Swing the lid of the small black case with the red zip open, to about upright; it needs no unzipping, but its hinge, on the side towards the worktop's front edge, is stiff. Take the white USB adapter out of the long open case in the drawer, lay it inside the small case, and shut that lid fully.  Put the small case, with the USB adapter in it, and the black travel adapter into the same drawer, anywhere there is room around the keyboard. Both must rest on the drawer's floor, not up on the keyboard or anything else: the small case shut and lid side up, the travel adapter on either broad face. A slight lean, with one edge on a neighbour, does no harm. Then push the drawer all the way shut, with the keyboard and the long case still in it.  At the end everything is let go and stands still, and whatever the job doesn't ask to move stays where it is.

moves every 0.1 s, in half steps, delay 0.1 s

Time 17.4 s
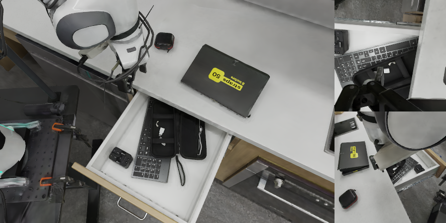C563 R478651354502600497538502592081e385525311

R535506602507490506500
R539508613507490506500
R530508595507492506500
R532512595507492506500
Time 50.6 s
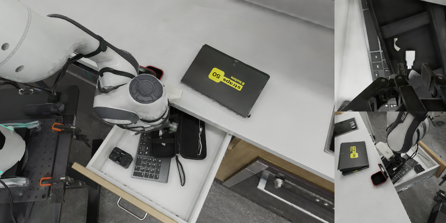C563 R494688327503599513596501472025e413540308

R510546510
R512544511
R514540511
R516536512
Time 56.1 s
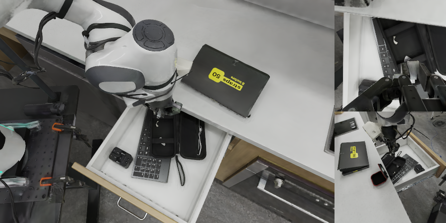C563 R496656331498600506594504465016e397529310

R534472579483514511490
R533494554486510507490
R539502558486510507490
R542502562486510507490
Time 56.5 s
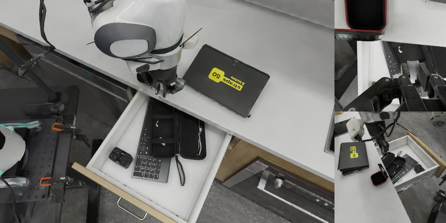C563 R498648343494600501592506461016e398530314

R545498575486512509490
R540498562486510507490
R538500568486510507490
R536500571484510507490
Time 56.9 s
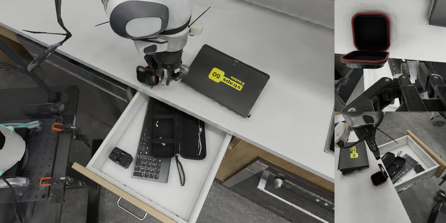C563 R500647353491600498591507458016e402533317

R535500581484510507490
R533502563485510505490
R506518548487508503490
R485528532489506504490
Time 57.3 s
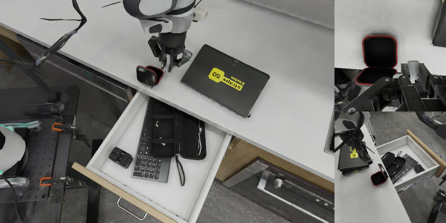C563 R501645364488599495589508456016e406536321

R469534522489506502490
R464532517489506502490
R471526510490506500490
R476520505493504496490
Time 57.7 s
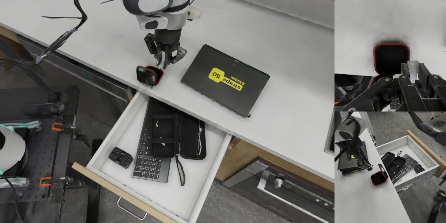C563 R496649369485599494589510455016e407537322

R482516500493504494490
R482514496493504494490
R483510494493504494490
R485510495493504494490
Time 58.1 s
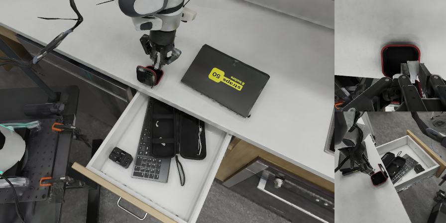C563 R492651370485599494589511455016e406536323

R484510497493504494490
R486510497493504494490
R488510497493504494490
R495506497493504494490
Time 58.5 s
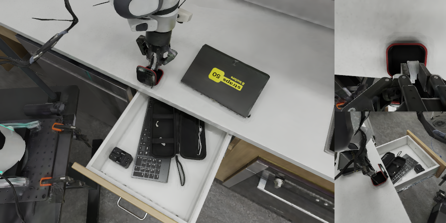C563 R490652371485599493589511455016e404535323

R499504496493504494490e489496512
R503502495493504494490e491498512
R505502495495504495490
R505502495495504495490
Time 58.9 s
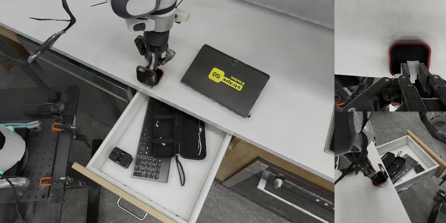C563 R489653371485599493589510455016e403535323

R506502493497506495490
R505502495497504497490
R503502497
hold
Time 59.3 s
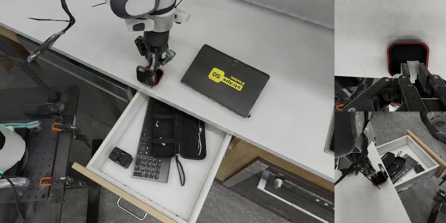C563 R489653370487599492588508453016e403535324

hold
hold
hold
hold
hold
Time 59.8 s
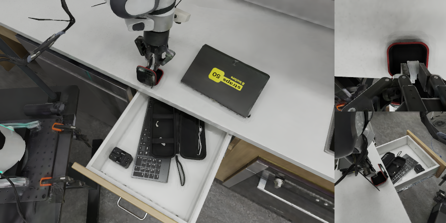C563 R489653370487599491588508453016e403535324

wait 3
R498518500500496500490
R494532499
R492542500500492500490
R490544500500492500490
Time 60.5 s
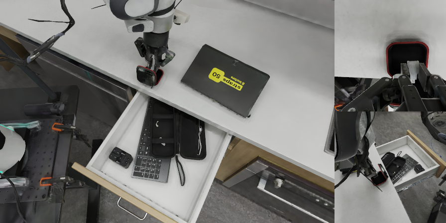C563 R489655370488599491588507454016e403535324

R493540503500492500490
R495534503502492500490
R497530503502492502490
R498526502502494502490
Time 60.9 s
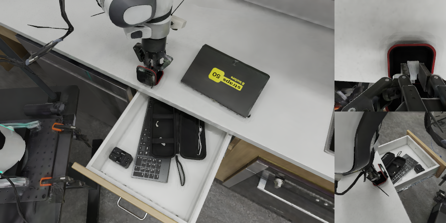C563 R487660369488599490589506455016e404536325

R500526502502494502490
R500526502502494500490
R502524502502494500490
R502518502
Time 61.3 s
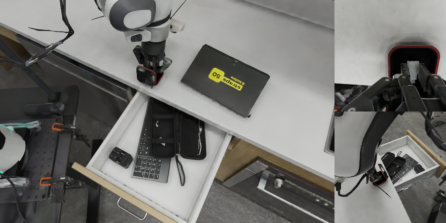C563 R487662369488599490589506456016e404536325

R502512502
R503508503
R503508503
R503508503
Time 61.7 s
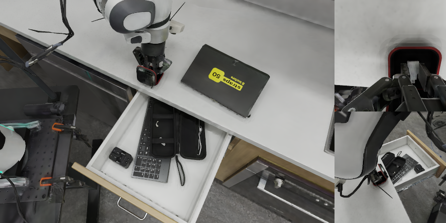C563 R487663369488599490590506457016e405536325

R502506502
R502504502
hold
R503498503
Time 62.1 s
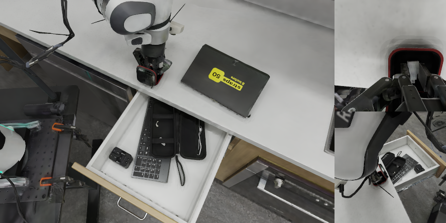C563 R487664369488599490591507458016e405537325

R503498503
R503498503
R503498503
hold
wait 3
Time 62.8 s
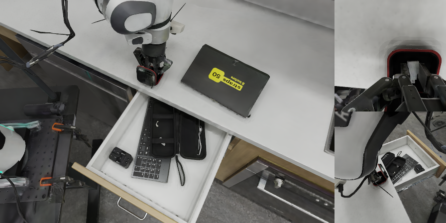C563 R487664369489599490591506458016e405537325

hold
hold
R496498501500500502514
R496498501500500502510
R496498501500500502510
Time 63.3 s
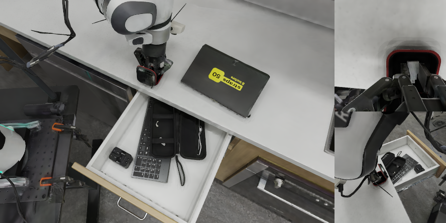C563 R487664369488599490591506458019e406537325

hold
hold
hold
hold
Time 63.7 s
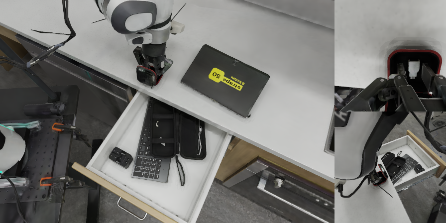C563 R487664369488599490591507458026e406537325

hold
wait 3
R503472503
R507442506
R505430505511502494540
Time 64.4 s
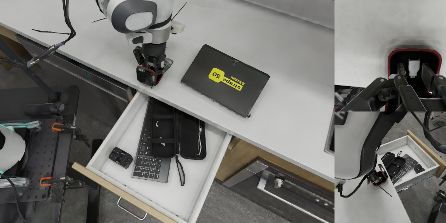C563 R487663370487599490591507458026e405537325

R502424502523502489540
R493430492535500481540
R487438485542500476540
R478446477545502473537
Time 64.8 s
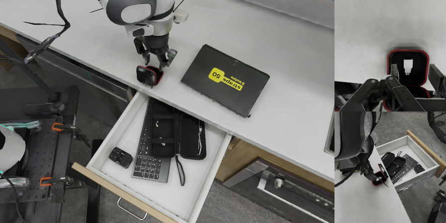C563 R490653372491600502590509458049e401533322

R473450474545502471529
R470456471546502469521
R468458466544502469513
R466466460542504468505
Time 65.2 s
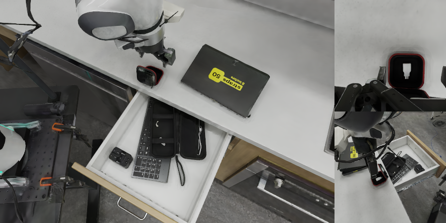C563 R490646372503596529591510460079e391527316

R465472453541504470500
R465480445539504470500
R466486439539506470500
R465494435539506470500
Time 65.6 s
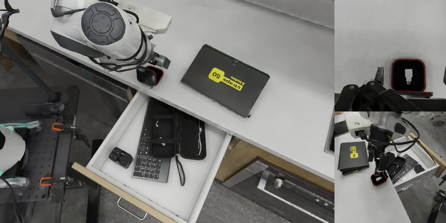C563 R487642369516582555592508461081e382524313

R466498431539506472500
R463504435539504474500
R464504439540504474500
R468512448542504474500
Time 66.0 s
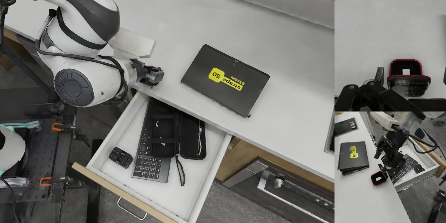C563 R485642363527566570592504461081e380523311

R469518454544504475500
R473532463544504477500
R478544469544504479500
R483556476543504481500
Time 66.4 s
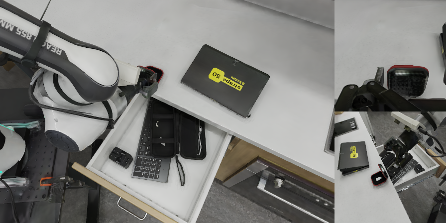C563 R483642359536539585592501461081e386525307

R486564481543504481500
R488564487538504484500
R492560492534504485500
R501550504522504493500
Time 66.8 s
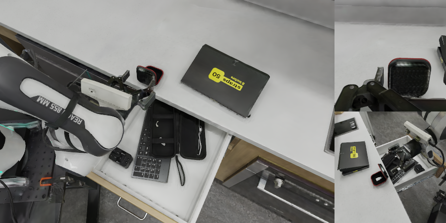C563 R482647358540516590591499460081e399530304

R506542511511502498500
R507534516
R502524519
R499518522499498506500
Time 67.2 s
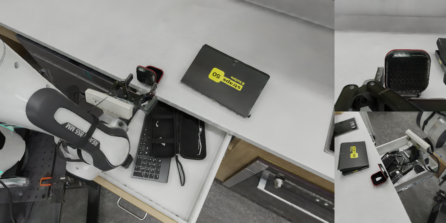C563 R484651359542507590591498458081e409536303

R495518521497498505500
R493520521496498507500
R491524521496498507500
R490524516496500507500
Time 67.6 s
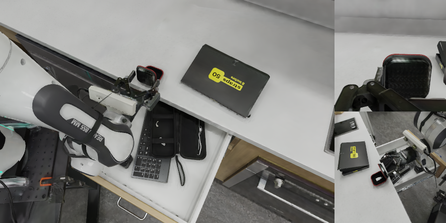C563 R486650362542505591591497458081e410537303

R488526510494500509500
R487526505494500509500
R485526501494498509500
R485526501494498509500
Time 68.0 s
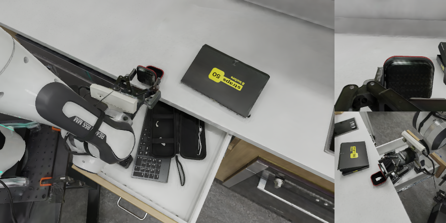C563 R486650363542505591591498458081e410537304

R485526501494498509500
R485524501494498507500
R487516501496498507500
R492508498
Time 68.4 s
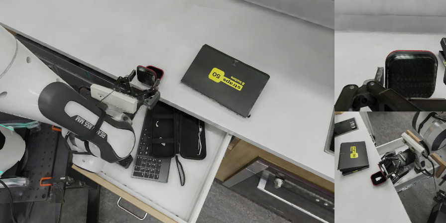C563 R485653364542507591591499458081e411538304

R495502497
R495498495
R495496495
R495496497
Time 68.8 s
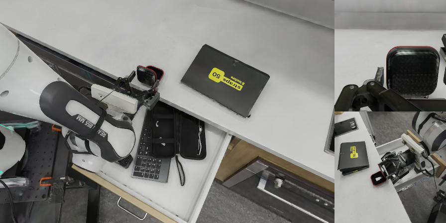C563 R485654364541509591591500458081e411538305

R494494501
R494494501
R496494501
R496494501
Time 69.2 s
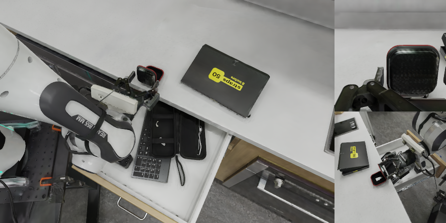C563 R485654363541509591591501459081e411538305

R498494500
R498494500
R500496500
hold
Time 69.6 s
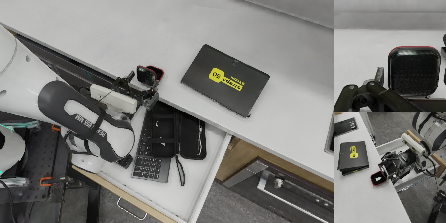C563 R484654363541509591591500459081e410537305

hold
hold
hold
R500500500500502500460
R500500500500502500460
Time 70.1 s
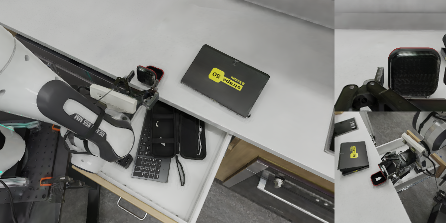C563 R484653363541509591591500459079e410537305

R500500500500502498460
R502500500500502498460
R502500498500502498460
R502500498500502498460
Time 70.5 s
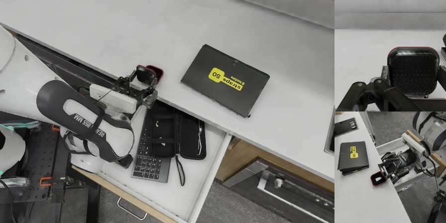C563 R484654363541509591591501459068e410537305

R502500498500502498460
hold
hold
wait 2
R503502505485500505490
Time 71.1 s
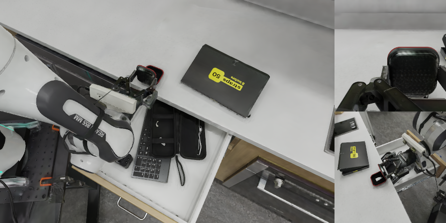C563 R484654363541509591591500459068e410537305

R506504510471500512490
R507506514457500519490
R507508516449500526490
R502510517447500527490
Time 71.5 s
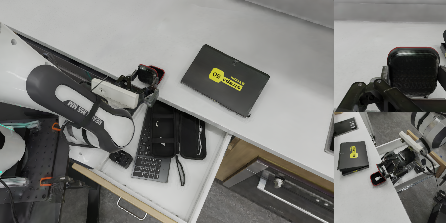C563 R486654364541520589591499459068e405534307

R499512516447500527490
R499514514447500525490
R501516513447498525490
R506518511447498525490
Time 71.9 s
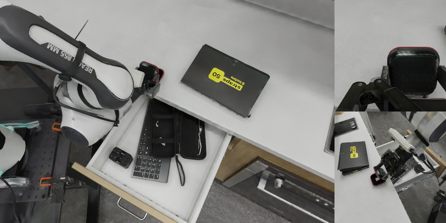C563 R486655366538547580591499458068e394528311

R510518510447498525490
R512520511447498525490
R514520511447500525490
R516522512448502523490
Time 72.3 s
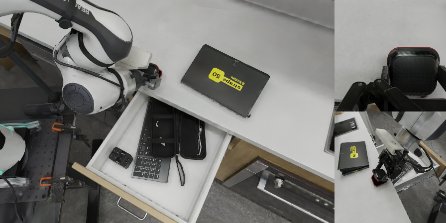C563 R485657367527572563591501460068e389526315

R516522510448502521490
R518524510449502519490
R522524511451502520490
R525528509451504520490
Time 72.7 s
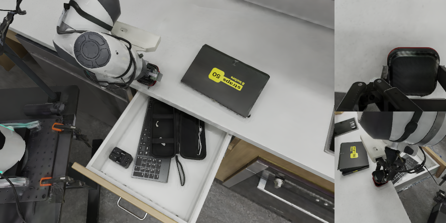C563 R484658368518588545592501460068e389527317

R527528508451504518490
R525530508453504520490
R525530508452504522490
R525530506450502522490
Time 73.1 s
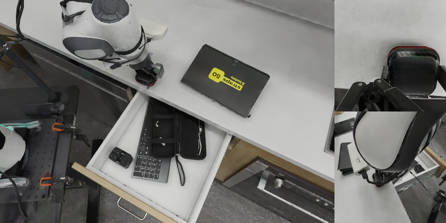C563 R484661368509597522591501460068e391528321

R528528504448502521490
R529524506462502514490
R531520507476502507490
R532516505485500501490
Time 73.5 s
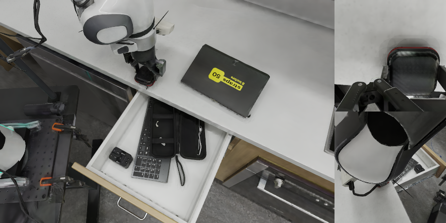C563 R483663369498600502591502459068e395531325

R529512500490500498490
R525512499492500498490
R520514500494500499490
R514514501
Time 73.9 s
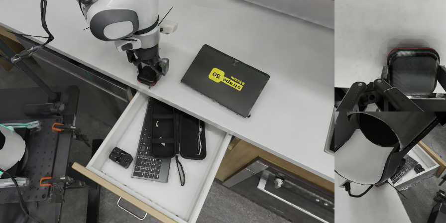C563 R486663369498600498591501458068e397532327

R508514502
R502514500
R500514500
R500514500
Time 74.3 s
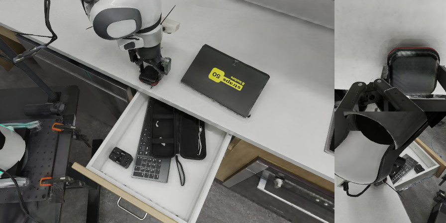C563 R487663369498600497591500458068e397533328

R500514500
R500514500
R500514500
R500514500
R500514500
R500514500
R500512500
R497486493
R494458489
R492450459
R491442437
R490442434
R483454420
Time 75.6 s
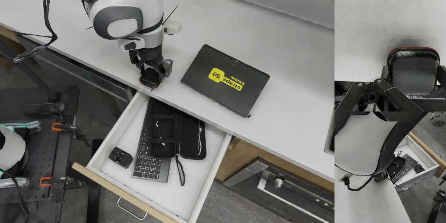C563 R488660364498600495590500457068e397532326

R478466413504494499490
R474474404504494499490
R477478429504494499490
R480480430507494497490
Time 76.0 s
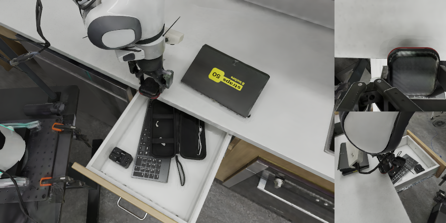C563 R488658351497600494590500456068e394530322

R485482427507492495490
R488486415507492495490
R489484436507494495490
R494488435506494493490
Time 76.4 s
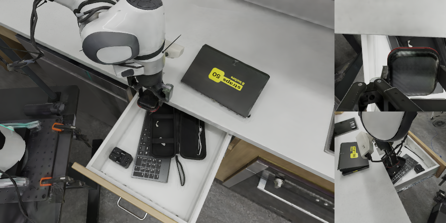C563 R488658339496600494590501456068e393529318

R498492434506494491490
R503496423506494489490
R499494440506496491490
R503496437504496491490
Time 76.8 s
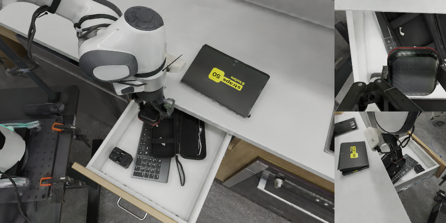C563 R490660328497600494590500456068e394528316

R510500437505496489490
R516506426505496489490
R510504443504494491490
R515508440504496491490
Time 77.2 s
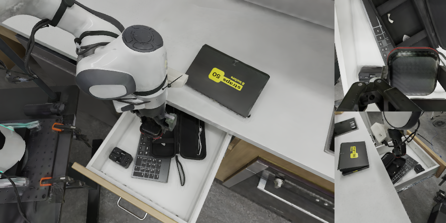C563 R492662316499600494589498455068e395529314

R520512437504496491490
R524516427505496489490
R518510447504496491490
R521510443506498491490
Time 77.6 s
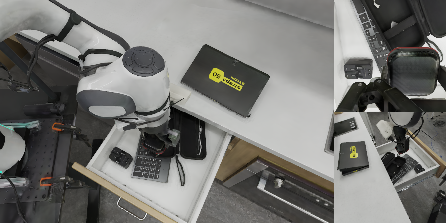C563 R494664307501600493589496455068e397530312

R525510442506498491490
R533512432506498489490
R530506449506498491490
R531510443506498491490
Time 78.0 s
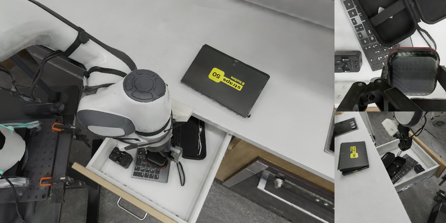C563 R497668295503600493589494454068e401532310

R535510442504498491490
R540514431505498489490
R532508448505498489490
R532518446505498489490
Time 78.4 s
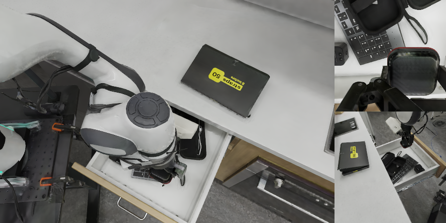C563 R500671285505600492588492454068e406534309

R534528446505498489490
R540538441505498489490
R538556447504498491490
R538570459506498491490
